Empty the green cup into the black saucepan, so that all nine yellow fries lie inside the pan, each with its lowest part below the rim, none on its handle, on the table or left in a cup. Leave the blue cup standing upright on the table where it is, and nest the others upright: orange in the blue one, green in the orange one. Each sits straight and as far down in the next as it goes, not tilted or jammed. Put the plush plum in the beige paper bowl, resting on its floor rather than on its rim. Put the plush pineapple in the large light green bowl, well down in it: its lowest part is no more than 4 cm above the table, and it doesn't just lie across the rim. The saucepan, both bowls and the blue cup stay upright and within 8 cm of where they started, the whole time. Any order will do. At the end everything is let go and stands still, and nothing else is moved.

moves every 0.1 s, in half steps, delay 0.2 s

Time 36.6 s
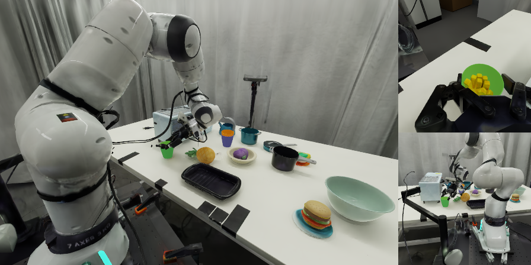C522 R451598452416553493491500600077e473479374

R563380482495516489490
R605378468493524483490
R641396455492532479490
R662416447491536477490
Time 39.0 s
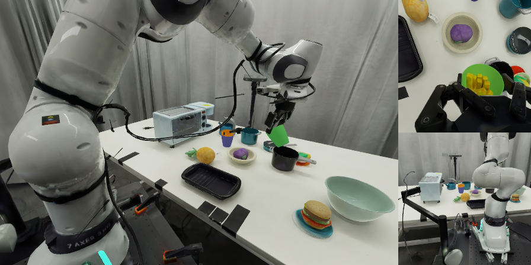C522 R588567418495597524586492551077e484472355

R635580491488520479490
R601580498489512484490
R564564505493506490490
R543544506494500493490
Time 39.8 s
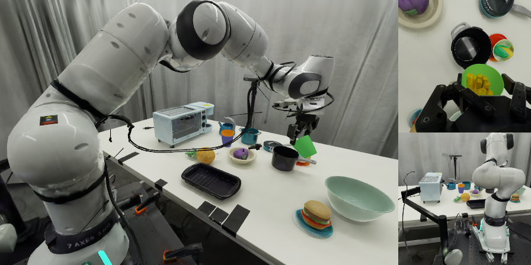C522 R610577415510598518591484538077e494486360

R515528500
R509522504
R506510507
R502500508
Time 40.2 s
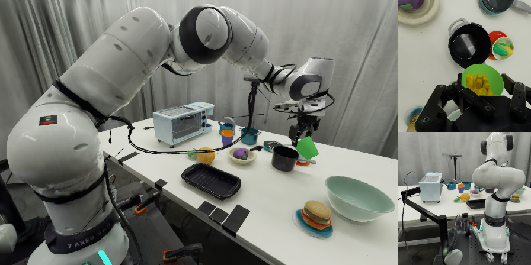C522 R612580415511598516591484539077e495489360

R499492504
R498492501
R496494499
R493498498
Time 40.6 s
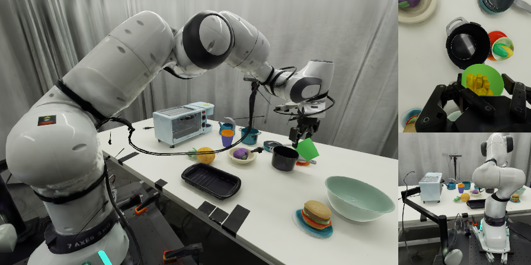C522 R613581416511598516590483539077e496490360

R493498498
R493498498
R493498498
R493498498
R493498498
R493498498
R493498498
R495498497
R495498497
hold
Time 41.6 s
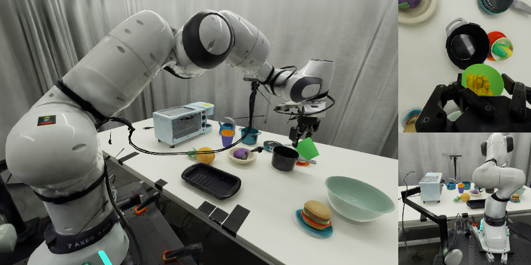C522 R613580416511598516590483539077e496490360

hold
hold
hold
hold
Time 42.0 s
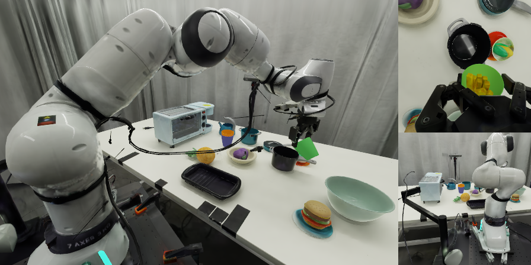C522 R612580415511598517591484539077e496489360

hold
R503508503487500491490
R504516505475500484490
R501524512459502474490
R501532516449504467490
R502530520443504462490
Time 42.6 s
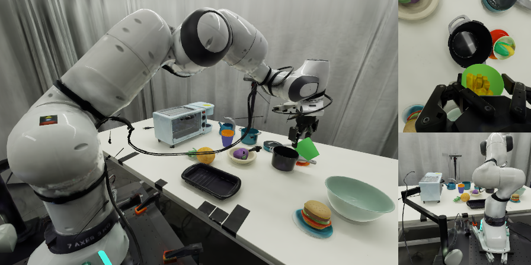C522 R612581415515599508589483543077e494490363

R506528521441504461490
R511522518448504463490
R516516514455502465490
R522508512462502469490
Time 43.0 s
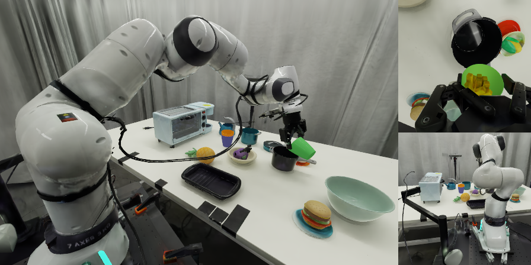C522 R609585418530593480586482548077e487492373

R524500512468502474490
R523494516470502475490
R518492518471502477490
R512492521471504477490
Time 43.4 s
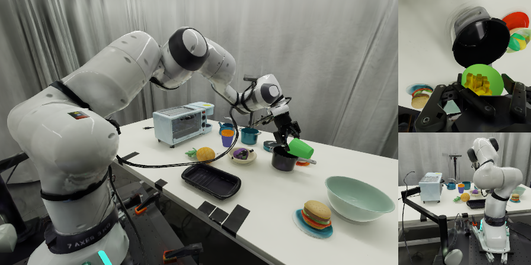C522 R609586418540585466584481551077e483498380

R509494524471504477490
R507496525468502476490
R508496527468502476490
R506496527468500476490
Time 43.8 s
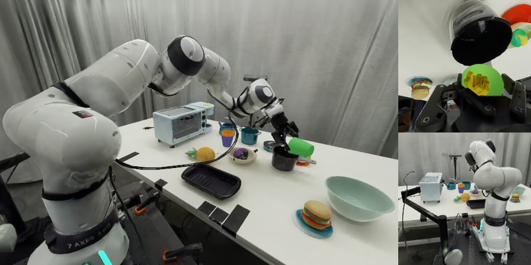C522 R609586418546577456582481553077e481503384

R506496529468500476490
R505496532468500474490
R503496532468500474490
R503498532470500475490
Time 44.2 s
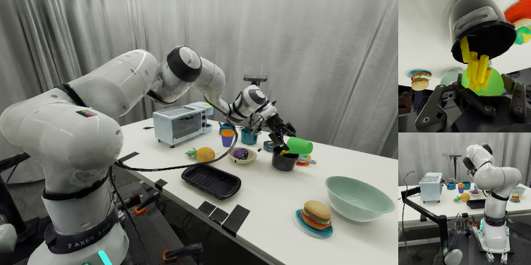C522 R609585419552566445581482556077e479509387

R501500533475498478490
R503502532483498484490
R502500529488498487490
R501498527493500490490
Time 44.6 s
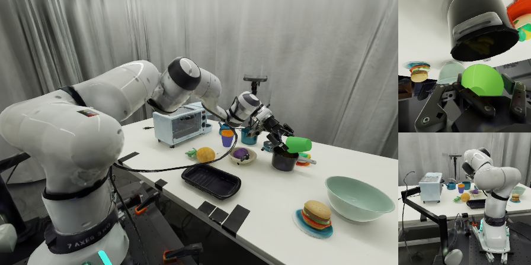C522 R609585420556555438580483558077e479516389

R501498525495500491490
R499500525496500493490
R501502527498498494490
R502500529501496496490
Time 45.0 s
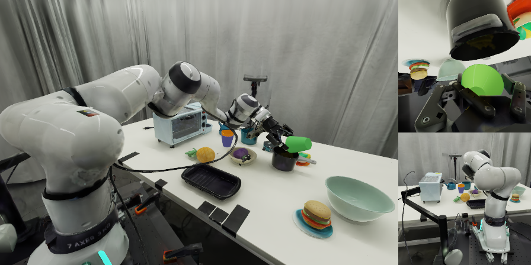C522 R609585420557552436580483557077e479520389

R503494526503496495490
R502490522
R500488515
R500492506
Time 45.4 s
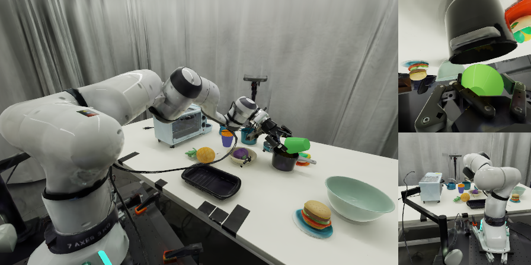C522 R609586422559550436579481559077e480523389

hold
R497502497
R497502497
R496502499
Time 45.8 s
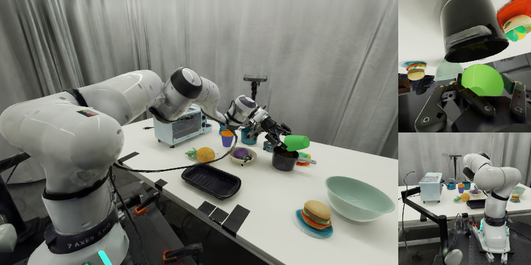C522 R609585423560550437578480559077e480523389

R496502499
R496502499
R496502499
R496502499
R496502499
R496502499
R496502499
R496502499
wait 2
R497500503
hold
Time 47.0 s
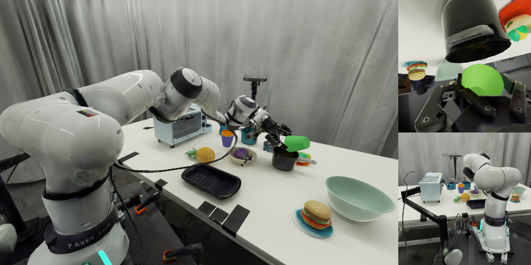C522 R609585423559550437579481558077e480523389

hold
hold
hold
hold
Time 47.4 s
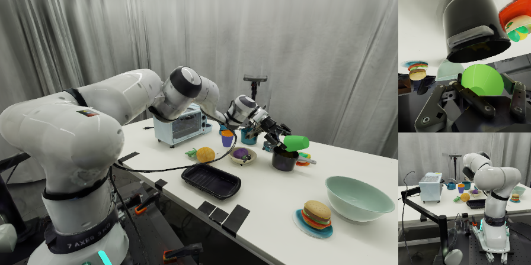C522 R608585423559550437579481558077e479521389

R499478513505498505490
R492456523511496509490
R464442556531494529490
R434438583550492544490
R409442603565490558490
R396446609571488565490
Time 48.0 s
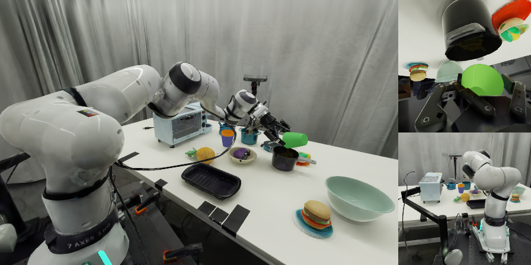C522 R605580429555562444580481557077e479514388

R392454604573488566490
R395464597575488566490
R397472592574488564490
R399478589572488563490
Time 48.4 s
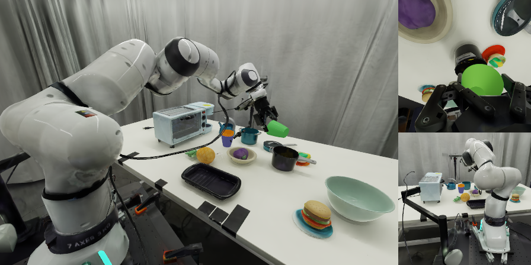C522 R588572449532592476582486555077e478498384

R400482587572490563490
R401484584572490563490
R405486583571492561490
R409490580571492561490
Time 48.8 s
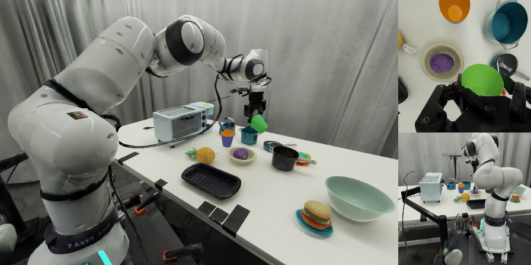C522 R570568466499599515583493556077e480489377

R410494578571492561490
R411500575571494561490
R421514564566496556490
R430526553560496551490
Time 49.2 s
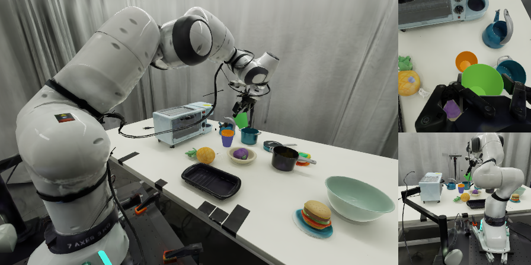C522 R551565483467581549581498559077e485487371

R463550529543500535490
R492568509527502523490
R519578493514504513490
R535578486507506504490
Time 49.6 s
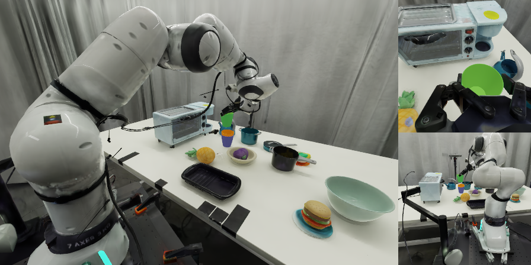C522 R536568491449557564579500562077e489489369

R544574485504506501490
R546572485502506501490
R546566485502508501490
R549574482499508498490
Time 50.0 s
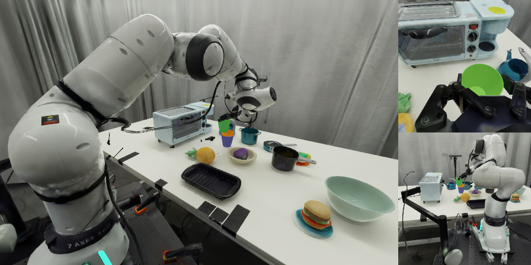C522 R535575492447553566578501562077e491492370

R550584479499506498490
R552592479497506497490
R554600476497506497490
R557608475496506495490
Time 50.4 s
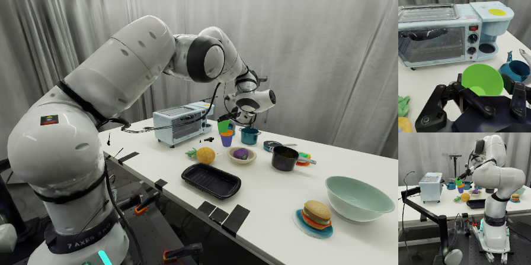C522 R534576493446551567578501562077e491494370

R558616471494506493490
R556610471495506495490
R554576476497504497490
R550560477495504497490
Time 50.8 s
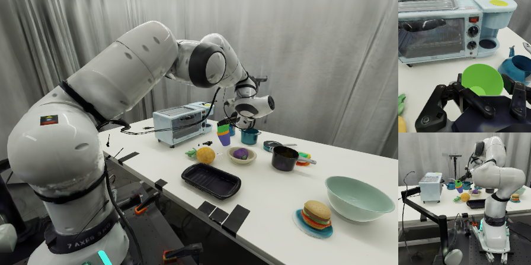C522 R535584493447551567579500562077e492497371

R545558477495504497490
R543554477495504497490
R544548479495504497490
R544542481495504497490
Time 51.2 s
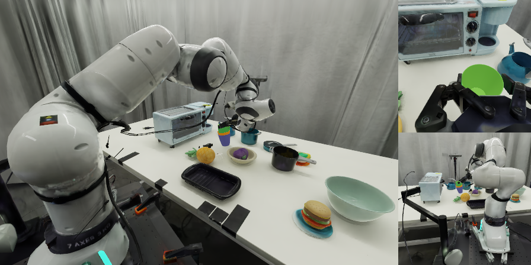C522 R535586492447551567579500562077e493499371

R541530484497504497490
R532518489
R519510493498500499514
R509508493498500499510
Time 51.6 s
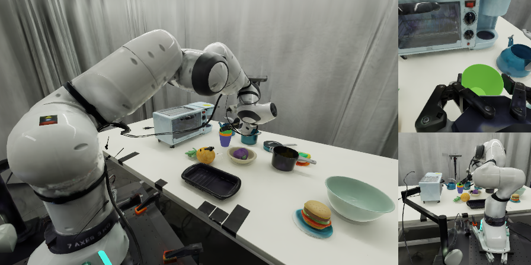C522 R540590490449553568580500560077e494502371

R502506493498500499510
R499504496498500501506
R496494501
R495490504
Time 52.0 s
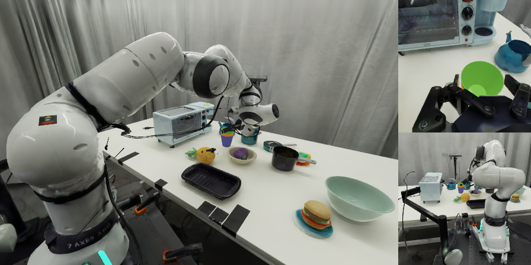C522 R541593489450554568580500560087e495503371

R495488504
R495490504
R494492502
R496494499
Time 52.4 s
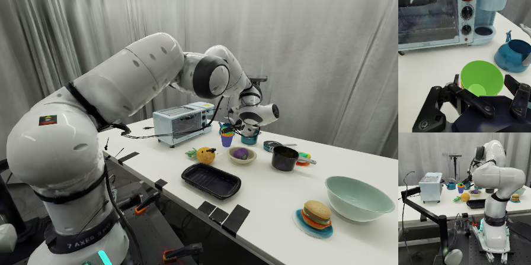C522 R541592490450554568580500560087e495503371

R497494497
R497494497
R497494497
R497496497
R497496497
R497498497
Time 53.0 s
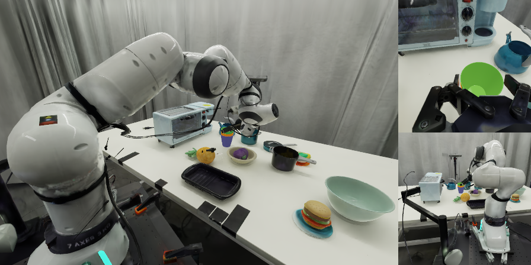C522 R541592490450554568580499560087e495503371

R497500497
R497500497
R497500497
R497500497
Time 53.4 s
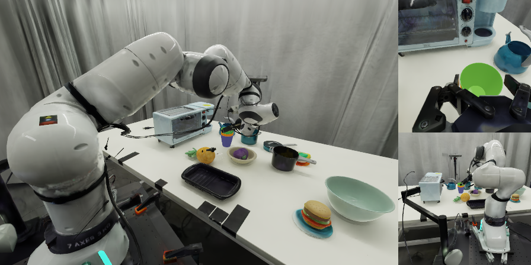C522 R541591490450554568580500560087e495503371

hold
hold
hold
hold
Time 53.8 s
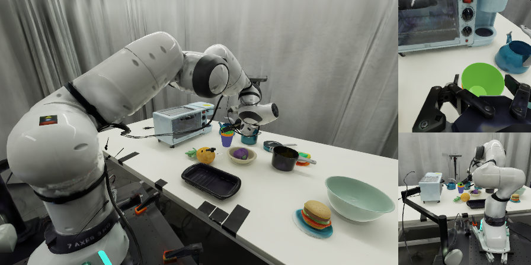C522 R541591490449554567580501560087e495502371

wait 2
R502476499
R502450499
R481434485494494493477
R460428468487488485477
R416456432475476470480
